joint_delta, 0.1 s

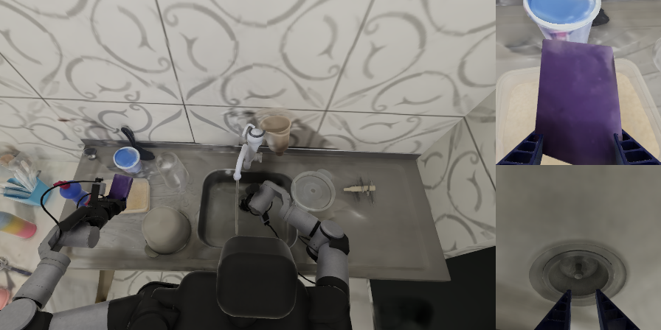R joints -61 -26 55 -78 -47 70 114, 461 -6 -84, 22 16 -96, -58 82 0, 25. L joints 52 88 35 -109 90 18 89, 396 513 96, 77 -2 -64, -3 -100 0, 58. Camera 0 1 1128, 48 0 -88, 4 -100 2

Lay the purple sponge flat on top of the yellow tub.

R503513506538504477485499 L488517451511486462485496
